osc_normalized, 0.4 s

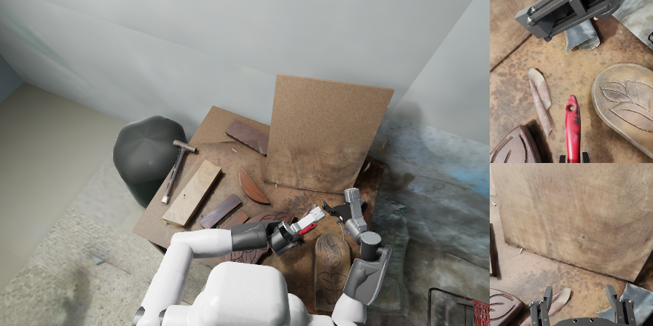R 468 -325 192, 79 21 -58, 26 -97 0, 70. L 360 -204 81, 28 -40 -87, -82 -57 0, 21. Camera 18 25 1260, 49 1 -87, 7 -100 2

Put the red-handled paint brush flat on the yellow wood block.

[0.000, 0.000, 0.000, 0.000, 0.000, 0.000, -1.00, 0.194, 0.291, 0.133, 0.003, -0.004, 0.088, 1.00]
